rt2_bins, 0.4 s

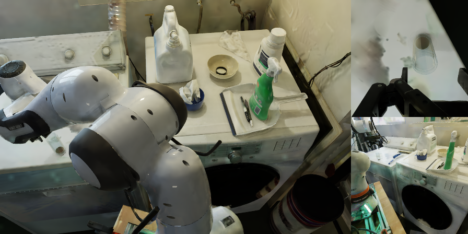R 236 610 194, 4 17 -98, -98 19 0, 72. Camera -123 -5 979, 57 19 -80, 31 -95 -1

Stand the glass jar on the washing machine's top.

0 128 128 128 128 128 128 49
